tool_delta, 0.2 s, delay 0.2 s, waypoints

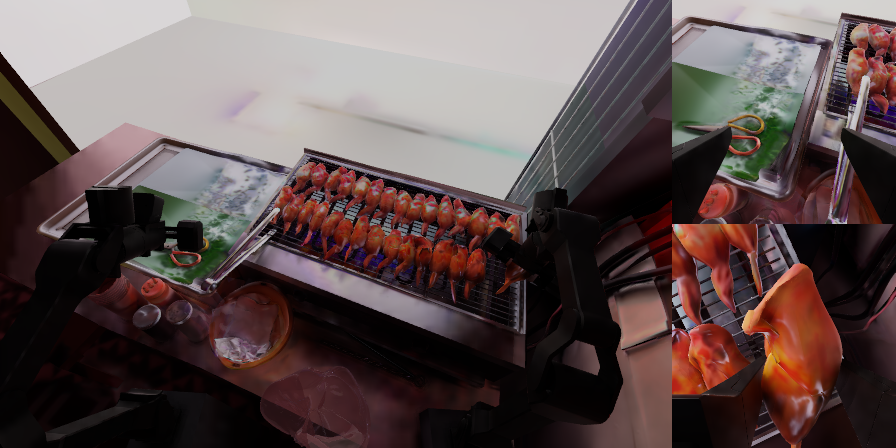R 438 621 360, 24 95 20, 67 -1 -74, 43. L -360 530 418, 5 64 76, 100 1 -7, 86. Camera 914, 0 78 63, 100 0 0

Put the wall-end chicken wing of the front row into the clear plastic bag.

R481465495504500486494 L500500500500500500501
